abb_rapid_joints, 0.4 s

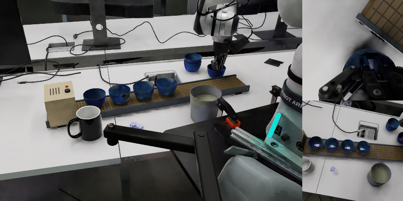R joints -1 75 -22 -72 35 140 -66, 658 -219 26, -2 1 -100, -52 86 2, 16. Camera -384 528 667, 79 -30 -54, -36 -93 0
MoveAbsJ [-1.2,75.2,-21.7,-72.4,35.1,140.1,-65.8], vmax, fine, tool0;
g_MoveTo 16.2;

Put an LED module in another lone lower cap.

MoveAbsJ [-1.8,77.7,-21.7,-68.8,34.9,140.3,-65.5], vmax, fine, tool0;
g_MoveTo 0.1;
